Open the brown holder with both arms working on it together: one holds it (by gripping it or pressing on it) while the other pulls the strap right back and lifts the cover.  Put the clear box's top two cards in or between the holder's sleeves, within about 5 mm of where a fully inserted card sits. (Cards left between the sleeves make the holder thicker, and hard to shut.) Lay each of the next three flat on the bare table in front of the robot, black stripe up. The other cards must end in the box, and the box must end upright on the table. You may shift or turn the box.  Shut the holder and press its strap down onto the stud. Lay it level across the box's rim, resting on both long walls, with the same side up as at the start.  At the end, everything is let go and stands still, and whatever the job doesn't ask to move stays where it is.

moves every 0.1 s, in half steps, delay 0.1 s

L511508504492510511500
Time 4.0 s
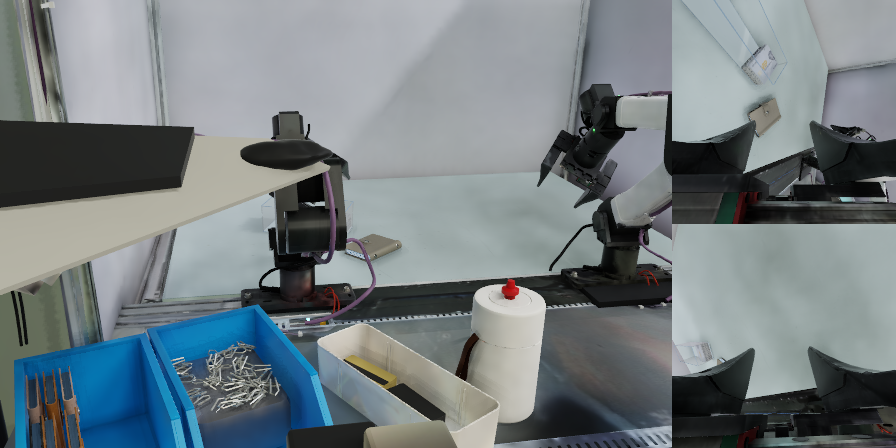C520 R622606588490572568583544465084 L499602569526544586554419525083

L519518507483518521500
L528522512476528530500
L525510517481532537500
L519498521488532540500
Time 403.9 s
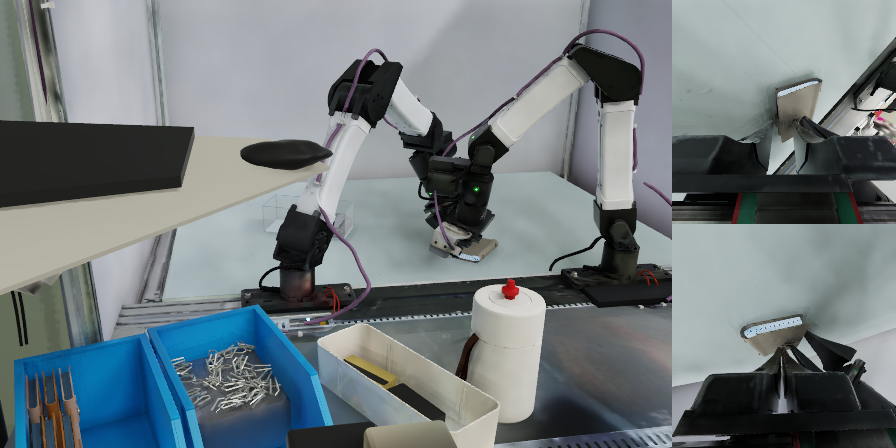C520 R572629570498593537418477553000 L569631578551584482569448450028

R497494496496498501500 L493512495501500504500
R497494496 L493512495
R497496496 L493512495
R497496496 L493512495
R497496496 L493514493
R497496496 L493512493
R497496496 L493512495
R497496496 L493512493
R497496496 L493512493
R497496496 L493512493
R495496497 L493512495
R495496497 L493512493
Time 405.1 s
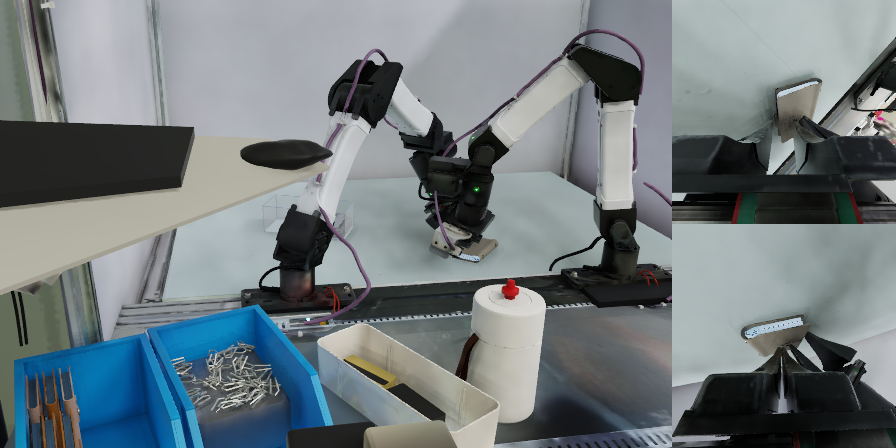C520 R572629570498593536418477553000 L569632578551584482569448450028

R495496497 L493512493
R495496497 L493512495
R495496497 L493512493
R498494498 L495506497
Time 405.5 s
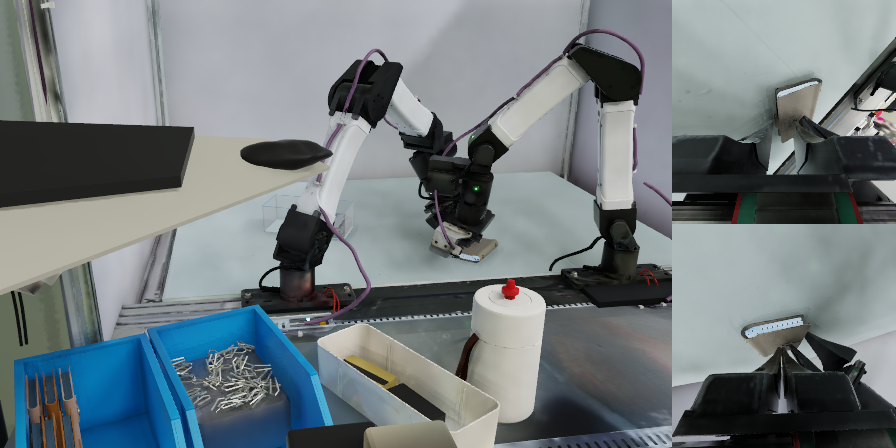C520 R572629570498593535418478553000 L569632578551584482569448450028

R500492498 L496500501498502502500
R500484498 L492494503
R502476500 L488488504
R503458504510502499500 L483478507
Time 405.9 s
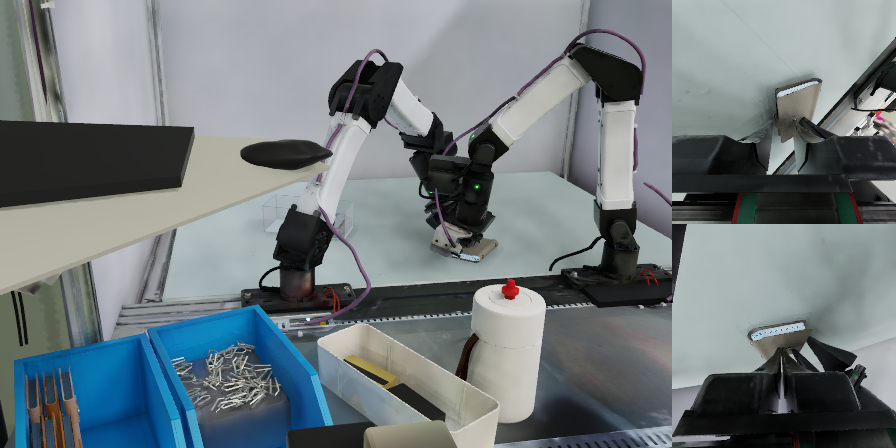C520 R572630567497595530418480554000 L569632578551584482569448450028

R503446504514502500500 L475468510
R500434500514502500500 L468454515
R505430495514504500500 L463442524
R508444503514506498500 L472442530505498495500
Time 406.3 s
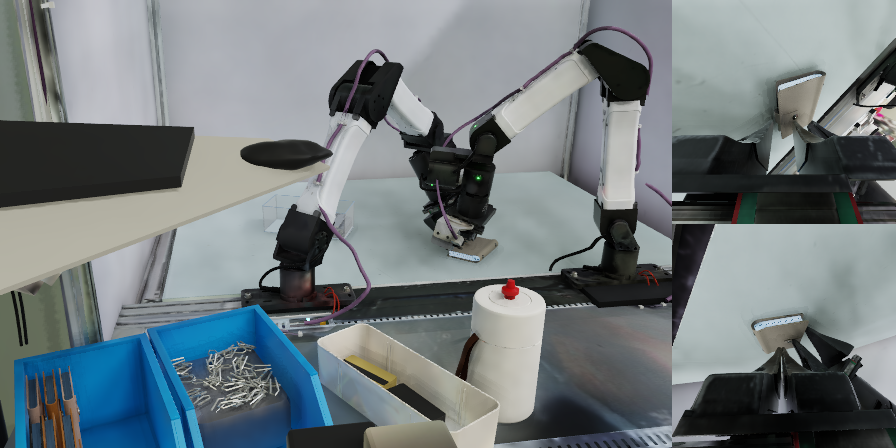C520 R571625565496596529417480553000 L567631576548585478570448450028

R511462508514506498500 L478446531507498493500
R512478514514506496500 L484452529507496493500
R510484515514504498500 L490452528509498493500
R506484515514504500500 L492452527509498491500
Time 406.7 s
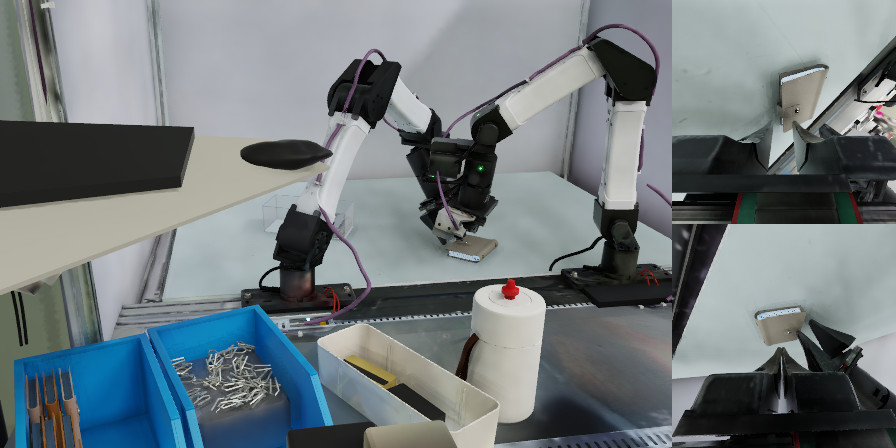C520 R572621564496596528417481553000 L565630576546586476570449451028

R505484518516504500500 L494454529511498490500
R505484518514504500500 L496456527511498490500
R504486516514504500500 L497462519509498493500
R502490514510502501500 L501470510507500493500
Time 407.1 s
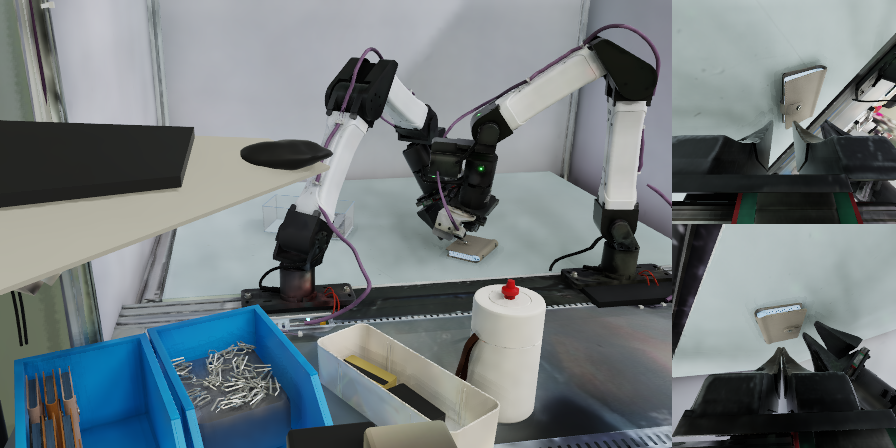C520 R572620565497595531418480554000 L563627579548585479570448450028

R499492510508502501500 L505484503
R499496506
L500508498
L500508498
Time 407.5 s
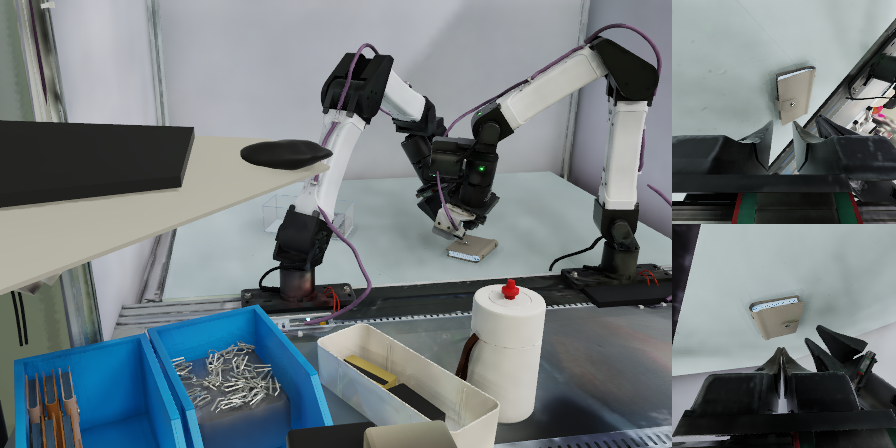C520 R573619566497594535419478554000 L564623580550584481568448449028

L500508498
R498502498 L500508498
L500508498
L500508498
L500508498
L500508498
L500508498
R526476498498504500500 L476470514498494502496
R552450496496510503500 L453432527500490502500
R565442501495520507500 L429424537502484502492
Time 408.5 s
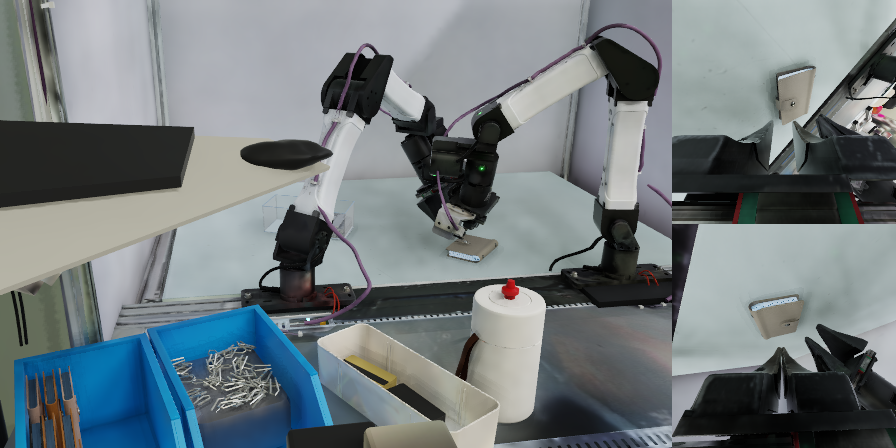C520 R573618566497593536419477554000 L563623580550584481569448450026

R569446502493528509500 L415424541508482501494
R568466506493534505500 L409434530510482501500
R551488503492526499500 L435454514508488501500
R546492507492526499500 L430476506507488503495
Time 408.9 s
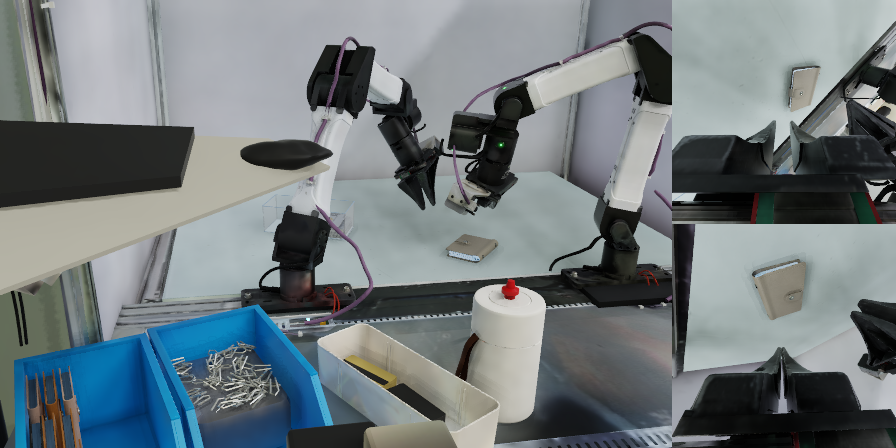C520 R582608567495593536427472563000 L552613588553584489573448456020

R544490514493528505500 L424492507505488505495
R550482523493532509500 L407498516505484505500
R537484517493526509500 L424492519507486505500
R537488517493526509500 L424490521511486504495
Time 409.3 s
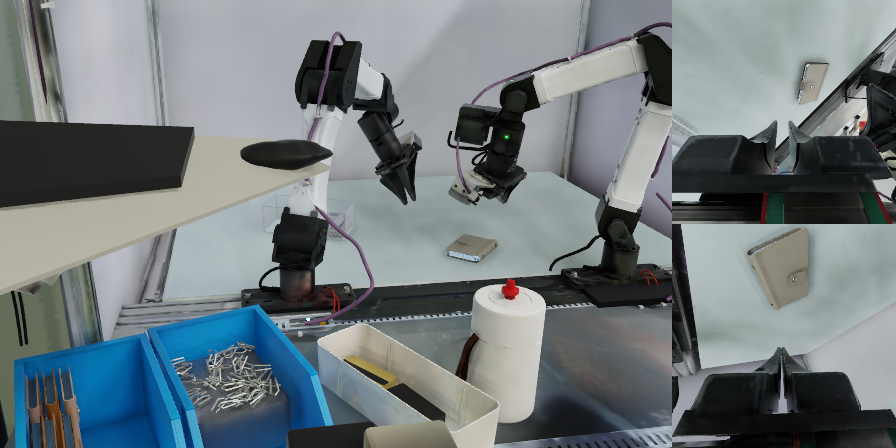C520 R587606570497594535437471572000 L541612591553584494577449462015

R537494519493526507500 L426494519511486504495
R543492528494530511500 L412496521511484506500
R533492521495524509500 L429496523513488504500
R533494519495524509500 L425498529515486506500
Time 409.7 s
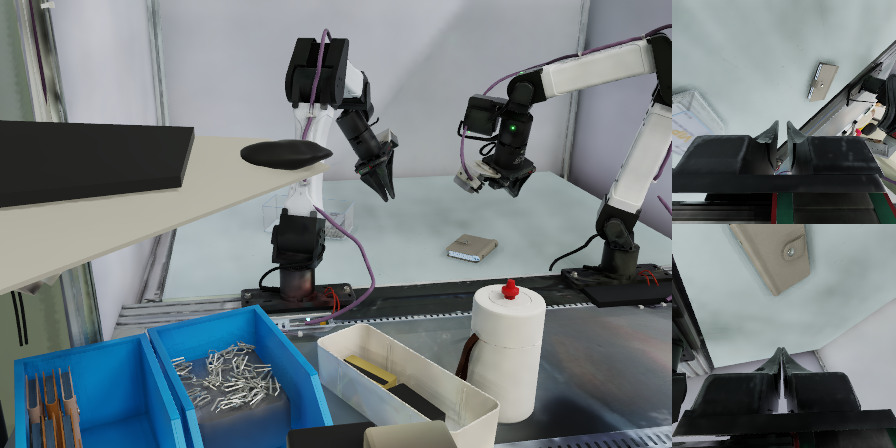C520 R594604574498594534449470581000 L530611594554584500580449468011

R535498519495524509500 L425502529515486506500
R544500526496530511500 L414504531515484506500
R535500521496524511500 L427502527513486506500
R535504517496522511500 L423504529511490506490
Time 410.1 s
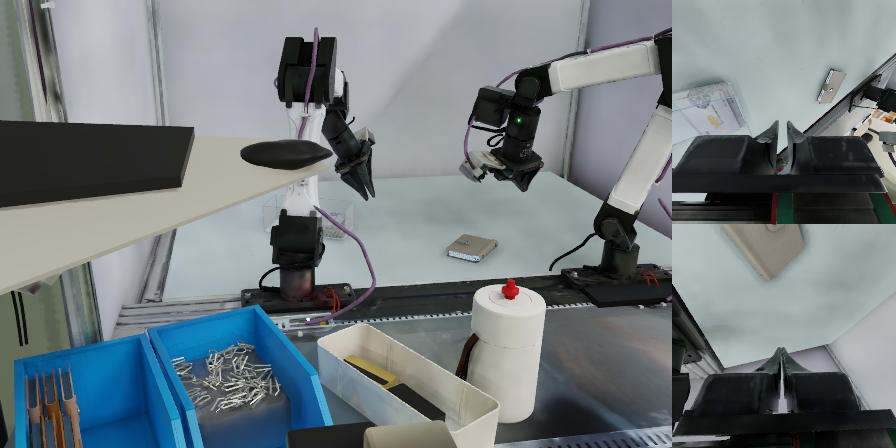C520 R599602578498594534462468587000 L519612598553584507582450474011

R537510517496522511500 L425504529511494506490
R546514524496528511500 L416506533511496506500
R535516517497522508500 L429506527509496507500
R543524520497526510500 L460528518501500494500
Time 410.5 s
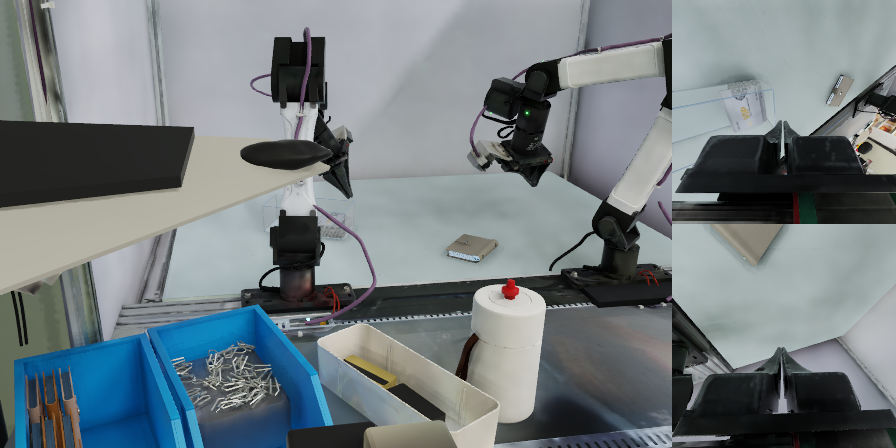C520 R605601582497594535476465591000 L508612602552584514584451477000

R552530527498532514500 L494554503495504481500
R567530533500540516500 L512566498492504475500
R562526535502538516500 L516564496492504475500
R543524528502526516500 L510550499495502479500
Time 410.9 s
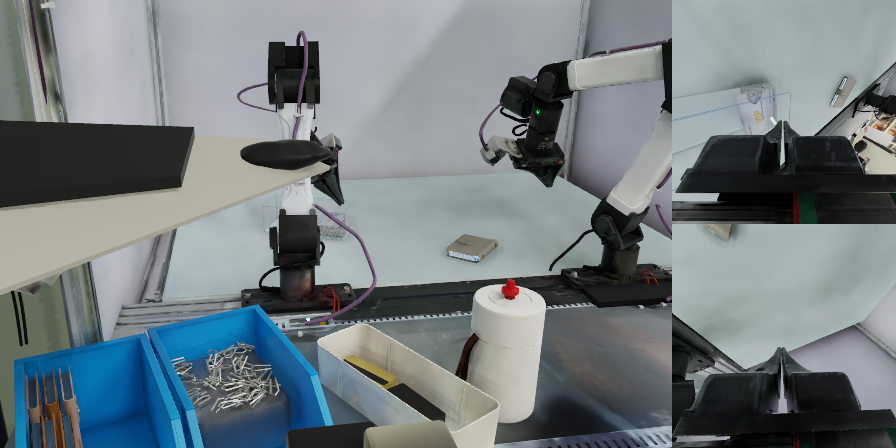C520 R615602586499593536496464593000 L506618603558581512581445478000

R521524519500514512500 L508530503500502484500
R516524516499510510500 L506518501501502490500
R514522514501508508500 L506512497501502494500
R518524515501510508500 L502512498
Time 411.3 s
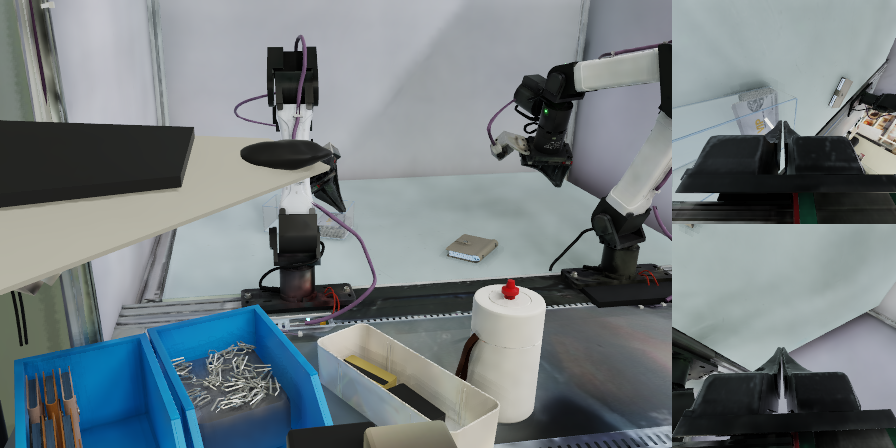C520 R620603589499593538509462592000 L507622603563577511577440479000

R518522513501510506500 L501512496
R514520512501508508500 L501512494
R512520512501506506500 L501512494
R514522510499506506500 L499510496
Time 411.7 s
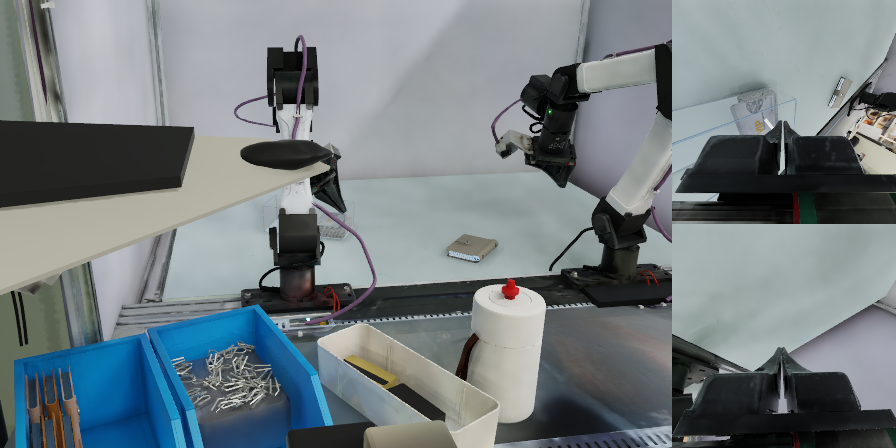C520 R623604591500592539516461591000 L507622603564576511576439478000

R514520510499506506500 L498506500
R509520507499504506500
R503520506
R498520502
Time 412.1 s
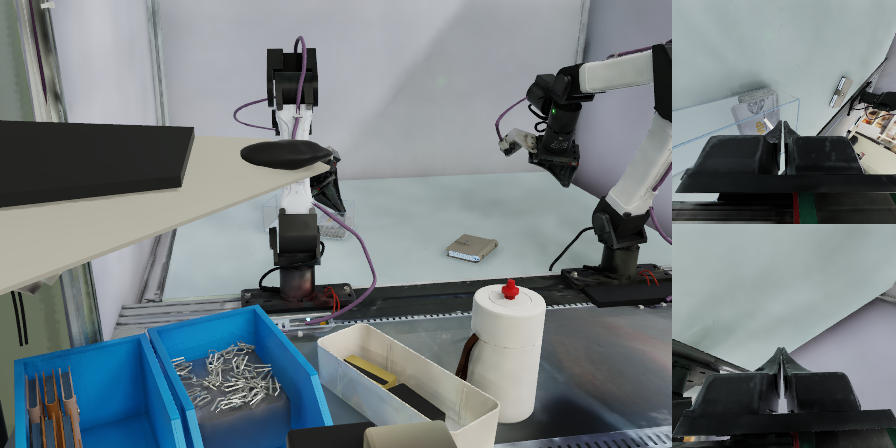C520 R625604592500592540521461589000 L507624603564576511576439478000

R498520502
R498520500
R500520500
R500518500
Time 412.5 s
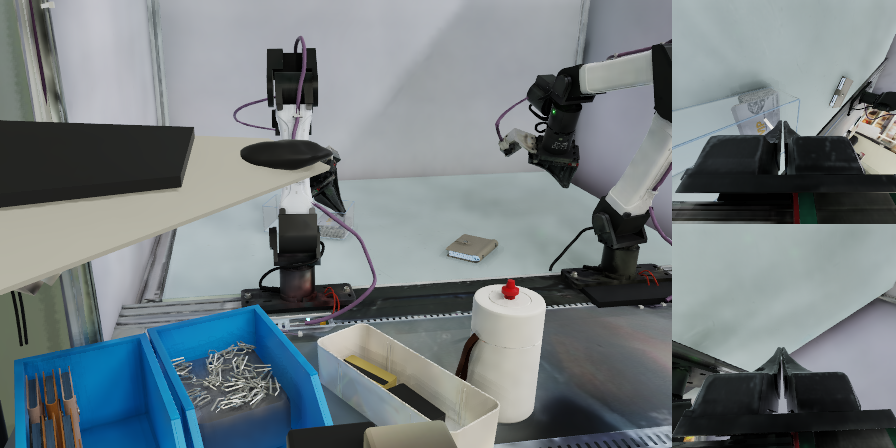C520 R625605592499592540522461590000 L507624603564576511576439478000

R498510502
R498504502
hold
hold
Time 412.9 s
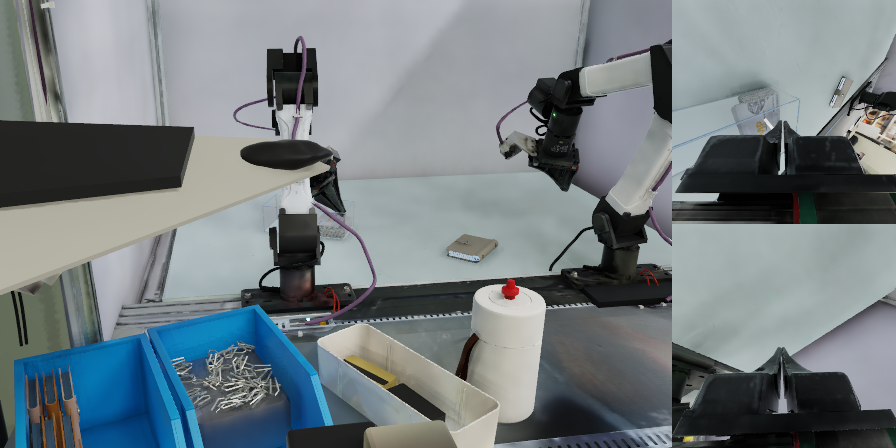C520 R625606593498592540521462590000 L507624603564576511576439478000

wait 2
L504504499
L506510499
L508512499
L510516497
L509522495
